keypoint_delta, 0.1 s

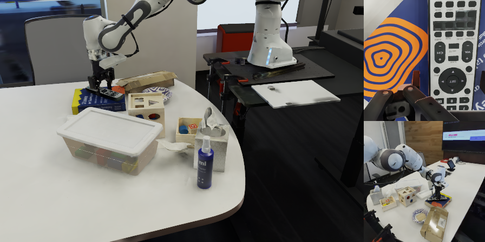R -359 721 1455, 6 100 -4, -57 0 -82, 70. Camera 786, 0 52 86, 100 -1 0

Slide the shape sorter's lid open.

R504464496476499468523499533
